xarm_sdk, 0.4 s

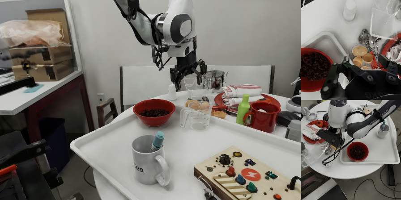R 792 152 104, 21 4 -98, 87 -46 16, 79. Camera 159 -364 396, 58 72 -39, 76 -65 -6
arm.set_servo_cartesian([792.5, 152.4, 104.0, 170.5, -7.5, 63.4])
arm.set_gripper_position(805)

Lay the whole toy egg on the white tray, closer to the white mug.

arm.set_servo_cartesian([789.7, 149.2, 98.7, 171.3, -6.4, 63.3])
arm.set_gripper_position(808)
